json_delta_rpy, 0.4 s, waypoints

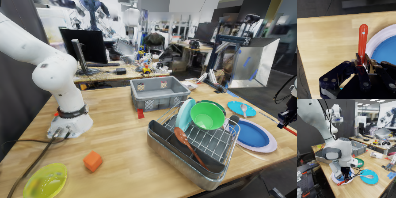R 404 -229 90, -5 0 -100, 8 100 -1, 14. Camera 177 574 527, 80 -25 -55, -28 -96 3

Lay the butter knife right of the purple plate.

{"arm": {"position": {"x": 10.6, "y": -36.9, "z": -38.9}, "rotation": {"roll": 0.0, "pitch": -2.8, "yaw": 4.4}, "grip": 0.00}}
